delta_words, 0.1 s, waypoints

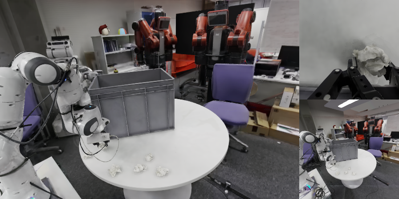R -378 710 868, -1 99 17, -98 2 -22, 44. Camera 745, -3 40 92, 100 7 0

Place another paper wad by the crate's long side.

R right 7 down 10 away 12 tipaway 1 ccw 1 close 40
